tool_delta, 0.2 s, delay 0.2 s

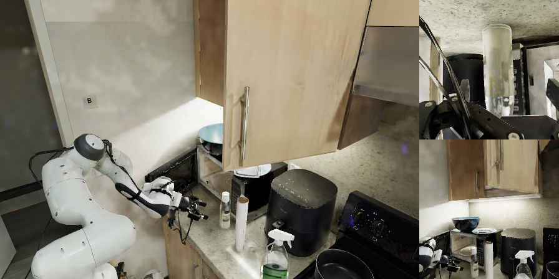R -13 881 1031, 89 45 9, -10 -2 100, 88. Camera 986, 0 42 91, 100 0 0

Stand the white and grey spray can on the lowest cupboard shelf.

R507498503499501498500
